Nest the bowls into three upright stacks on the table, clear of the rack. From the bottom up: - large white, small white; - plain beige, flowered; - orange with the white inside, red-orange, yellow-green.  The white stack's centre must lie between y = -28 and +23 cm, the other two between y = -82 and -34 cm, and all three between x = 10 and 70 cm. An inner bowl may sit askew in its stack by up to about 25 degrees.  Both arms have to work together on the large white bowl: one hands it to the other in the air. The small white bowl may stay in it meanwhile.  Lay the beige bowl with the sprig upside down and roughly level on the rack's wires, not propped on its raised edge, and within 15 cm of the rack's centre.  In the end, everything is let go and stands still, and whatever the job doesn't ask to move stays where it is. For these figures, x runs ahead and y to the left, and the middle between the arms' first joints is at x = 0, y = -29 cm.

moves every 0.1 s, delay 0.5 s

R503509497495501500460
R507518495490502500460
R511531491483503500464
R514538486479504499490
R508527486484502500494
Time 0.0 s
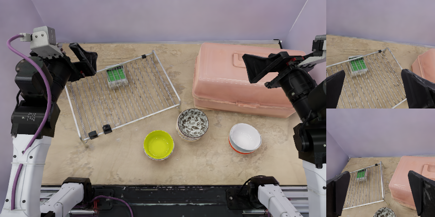C562 R554622352468491594587537533088 L436640370513514598595471491088

R508527483483501500500
R508527481482501499500
R507520484486501499500
R507525484484500499500
R508531484481500499500
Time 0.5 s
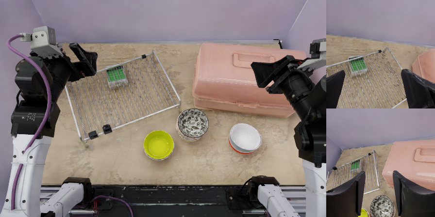C562 R558633352473507596588542521041 L436640370513514598595471491088

R508524487485501499500
R507527486483500499500
R507530484481500499500
R506522486486500499500
R508526486483500499500
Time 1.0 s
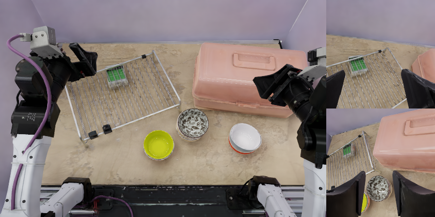C562 R562644347477528593589546508041 L436640370513514598595471491088

R508529484482500498500
R506522487486500499500
R508526486484500499500
R511530484482501498500
R510525487485501498500
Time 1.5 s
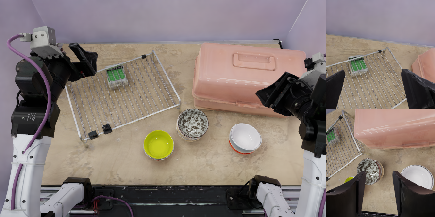C562 R567656344482549585589546492041 L436640370513514598595471491088

R510532486481501498500
R512537484479502498500
R511532485482502499500
R513536484480503499500
R513537483479503498500
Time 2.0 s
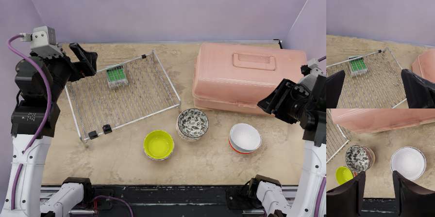C562 R570667340484566573588543481041 L436640370513514598595471491088

R510530485483502498500
R511533483481502498500
R513535482479503498500
R511529484482502499500
R512533482480503499500
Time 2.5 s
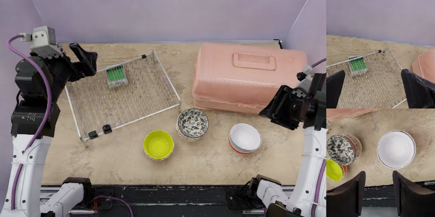C562 R574678337486581557587537469041 L436640370513514598595471491088

R514534481479503499500
R511528482483502499500
R510529484483502499500
R507526486485501499500
R507526486486501499500
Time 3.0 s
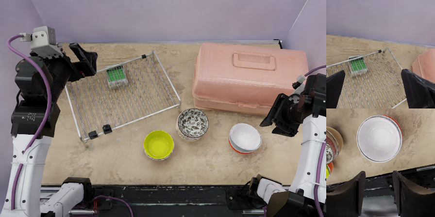C562 R578691333488592538586528458041 L436640370513514598595471491088

R507524489488501499500
R505520493492501499500
R503516496496500498500
R502513498
R501512498
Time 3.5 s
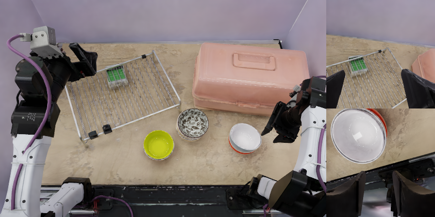C562 R582702328489598519584519450041 L436640370513514598595471491088

R500510499
R500510498
R499510498
R499508498
R499505498
